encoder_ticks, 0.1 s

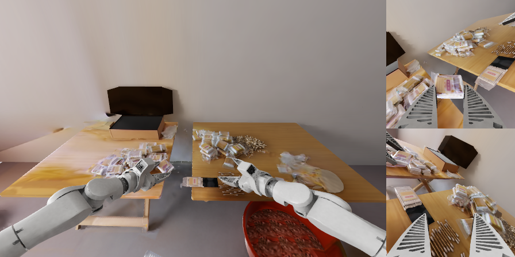R joints -53 -55 -23 -118 18 -21 5, 599 -136 89, 79 45 -42, 61 -65 46, 103. L joints 55 60 19 -119 -30 25 -3, 598 176 91, 79 -40 -46, -58 -74 -35, 64. Base. Camera 42 27 634, 87 1 -50, 0 -100 0
1446,1417,1781,704,2253,1805,2102,103,2670,2728,2260,690,1703,2333,2019,64,0,0,2048

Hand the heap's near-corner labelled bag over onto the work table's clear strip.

1471,1408,1763,734,2232,1846,2139,104,2644,2733,2288,712,1738,2299,1983,48,0,0,2048
